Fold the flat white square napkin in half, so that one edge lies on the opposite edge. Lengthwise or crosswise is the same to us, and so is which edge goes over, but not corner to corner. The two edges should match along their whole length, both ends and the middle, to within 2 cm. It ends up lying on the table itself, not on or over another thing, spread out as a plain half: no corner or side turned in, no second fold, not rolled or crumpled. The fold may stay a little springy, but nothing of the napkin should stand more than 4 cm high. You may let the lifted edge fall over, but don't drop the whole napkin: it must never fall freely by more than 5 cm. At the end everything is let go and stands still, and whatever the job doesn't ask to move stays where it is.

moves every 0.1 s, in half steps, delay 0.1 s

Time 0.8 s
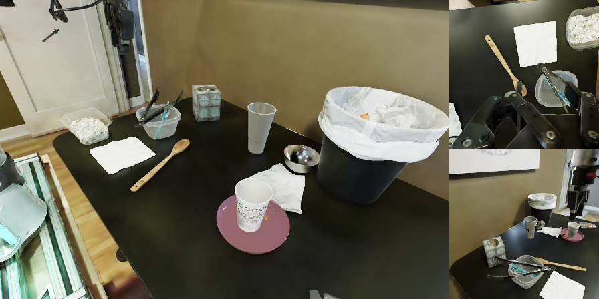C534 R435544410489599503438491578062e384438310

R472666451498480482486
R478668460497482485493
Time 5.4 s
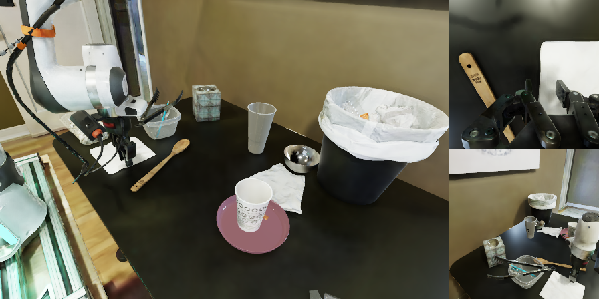C534 R429621402500600499428501570040e421454372

R500538514
R500540514
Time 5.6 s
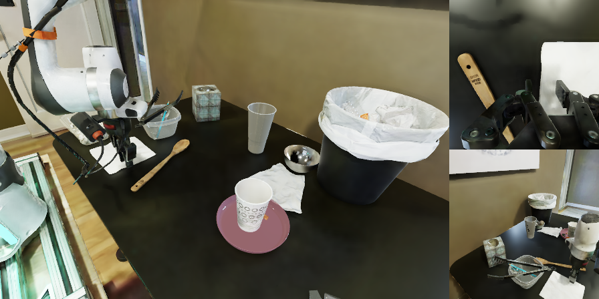C534 R429622402500600499428501569040e421455374

R500538514
R500538514
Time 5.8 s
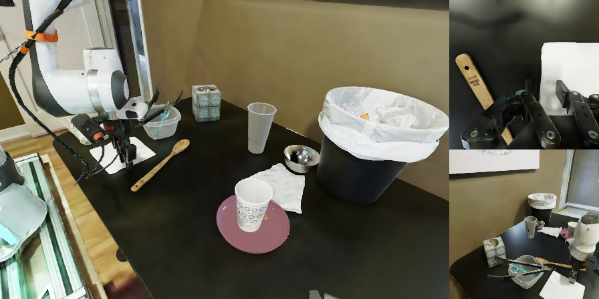C534 R429624402500600499428501569040e421456375

R500540514
R500536514
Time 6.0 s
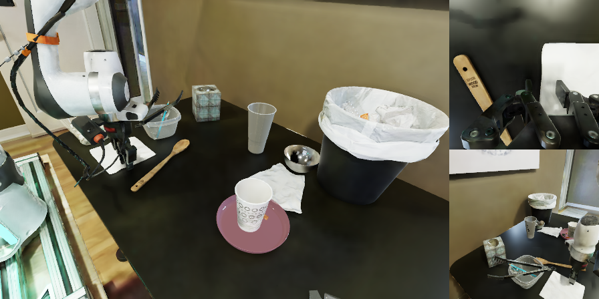C534 R429625402500600499428501569040e420457376

R502538513
R502540513
